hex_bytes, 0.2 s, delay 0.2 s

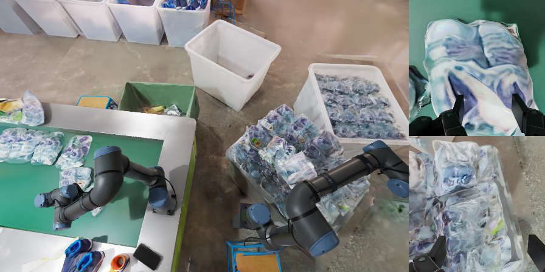R 915 938 249, 23 97 12, 46 0 -89, 88. L -785 1319 249, 23 94 25, 73 0 -68, 55. Camera 1428, 0 88 48, 100 0 0

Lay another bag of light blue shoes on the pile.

8008008008008008000008037E48967F57FD8145DE
